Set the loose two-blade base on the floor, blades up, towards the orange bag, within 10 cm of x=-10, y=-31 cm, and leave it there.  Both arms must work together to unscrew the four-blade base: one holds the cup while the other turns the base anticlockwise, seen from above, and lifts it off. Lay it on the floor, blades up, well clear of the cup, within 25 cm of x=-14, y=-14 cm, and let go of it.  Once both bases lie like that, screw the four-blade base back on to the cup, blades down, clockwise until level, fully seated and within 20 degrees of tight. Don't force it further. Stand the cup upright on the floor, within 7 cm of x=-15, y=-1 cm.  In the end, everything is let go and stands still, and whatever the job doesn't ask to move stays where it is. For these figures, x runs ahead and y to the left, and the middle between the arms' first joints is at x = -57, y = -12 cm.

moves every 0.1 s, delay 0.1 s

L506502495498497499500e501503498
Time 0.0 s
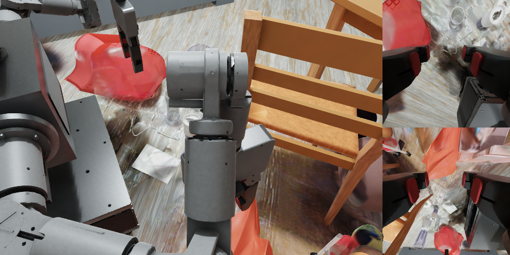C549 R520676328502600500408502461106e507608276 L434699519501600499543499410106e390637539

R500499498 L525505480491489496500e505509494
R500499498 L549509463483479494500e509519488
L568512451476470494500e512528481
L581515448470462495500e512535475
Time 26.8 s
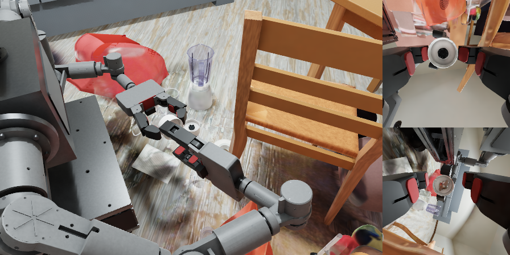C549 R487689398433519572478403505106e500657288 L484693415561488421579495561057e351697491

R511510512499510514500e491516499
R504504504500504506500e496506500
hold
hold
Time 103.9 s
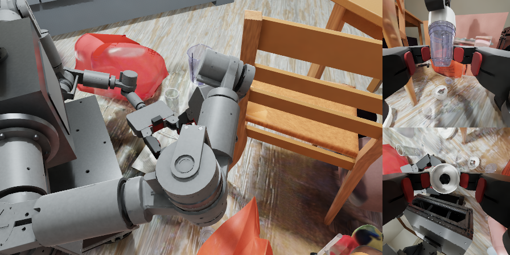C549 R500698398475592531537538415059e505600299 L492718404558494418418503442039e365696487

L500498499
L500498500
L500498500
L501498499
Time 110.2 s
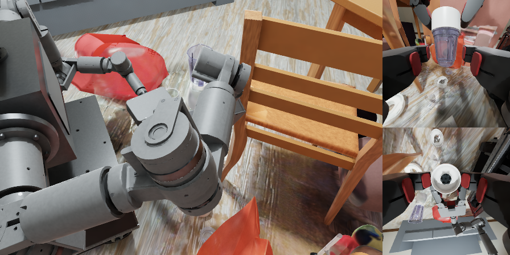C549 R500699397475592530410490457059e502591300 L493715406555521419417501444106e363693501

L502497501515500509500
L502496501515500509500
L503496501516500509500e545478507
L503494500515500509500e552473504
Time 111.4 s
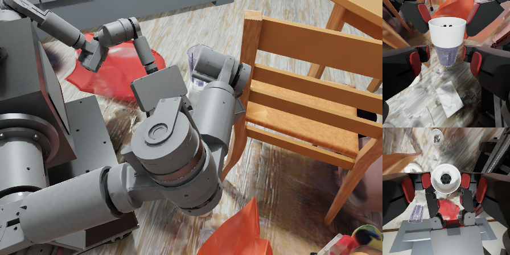C549 R500699397475592530410490457059e502591300 L495710405537575445416501446106e408665501

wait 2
L499501499
L499502498
L499502499
L498502499
L498502498e499506492
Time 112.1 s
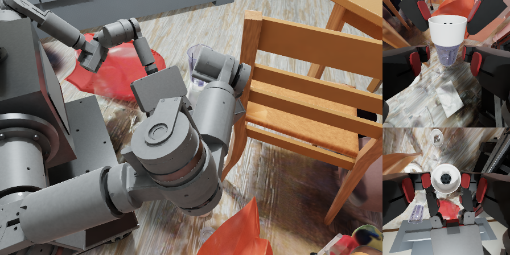C549 R500699397475592530410490457059e502591300 L494711405537575445416501445106e408666501

L499502499e499506491
L500502499500500500460
L500502498500500500460
L500502498500501500460
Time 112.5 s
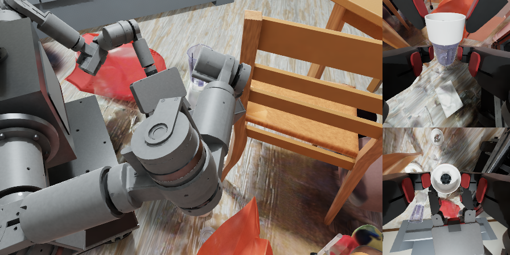C549 R500698398476592531410490458059e502591300 L494712405537575445416501446067e407667499

L501501499500500500460
L501501499500500500460
L501502498500500500460
L501502498500500500460e500503494
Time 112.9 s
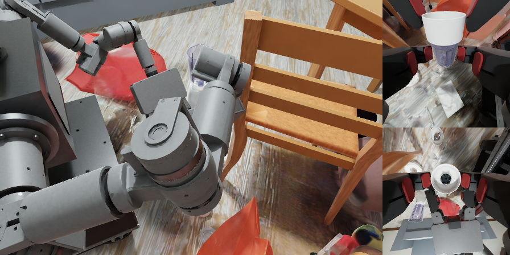C549 R499698398475592531410490458059e502591300 L494713404536575445416502446057e408668499

L501501499500500500460
hold
hold
hold
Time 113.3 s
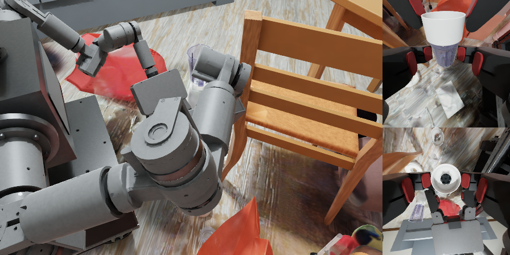C549 R500698398476592531410490458059e502591300 L494713404536575445415502447056e408668498

R500499499500500500540
R500497499500500500540
R501496499500500500540
R501495498500500500516
R501494498500500500527
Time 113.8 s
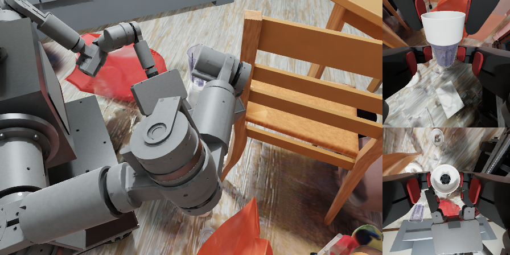C549 R500697397476592530410490457097e502590300 L494713404536575445416502446055e407668498

R501494498500500500508
R504487495
R506479493
R507473491
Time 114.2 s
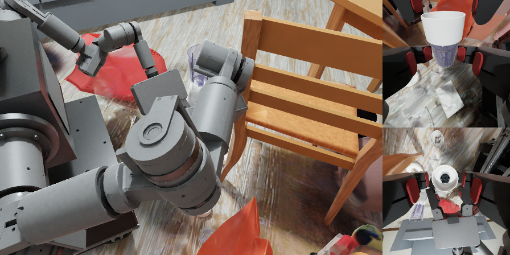C549 R501693396476592530410490457106e501588299 L494714404536575445416501446055e407668497

R507471490
R505482494
R501495498
hold
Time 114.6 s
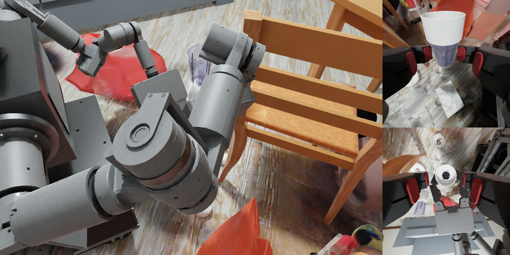C549 R504684394476592531410491457106e500585298 L494714404536575445416501446055e407669497

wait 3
L500501500e499501500
L499503501499500501490e497503500
L499507502498501501490e495506501
L499511503497502501490e491509501
L498514504496503501490e488512501
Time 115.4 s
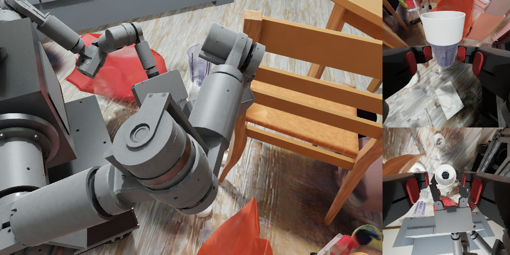C549 R503684394476592531410491457106e500585298 L494715404535574443415500447055e406670497

L498517506495503501490e486514502
L497519506494503500490e483516502
L497521508493503500490e480518501
L498524510492502500490e478518500
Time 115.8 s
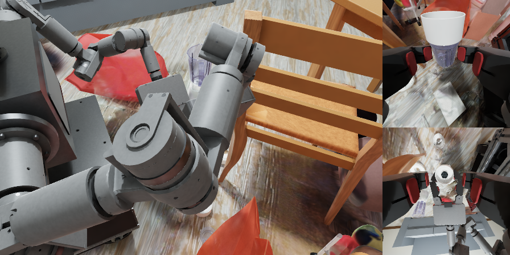C549 R503684394476592531410491457106e500585298 L493722407532570436413496451054e400676498

L498525512491501499490e476519500
L497526515491500498490e474519500
L498527518491499497490e472518499
L498529521492498496490e471517498
